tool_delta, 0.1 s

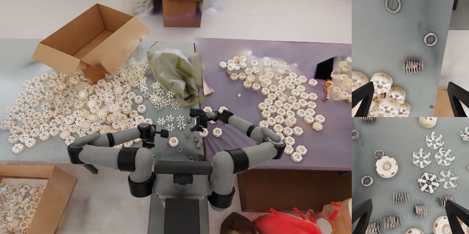R 104 1065 610, -67 73 7, 7 -4 100, 89. L -148 1079 499, 0 100 0, -2 0 -100, 89. Camera 1233, 0 85 52, 100 0 0

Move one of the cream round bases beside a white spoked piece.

R476492503500491504499
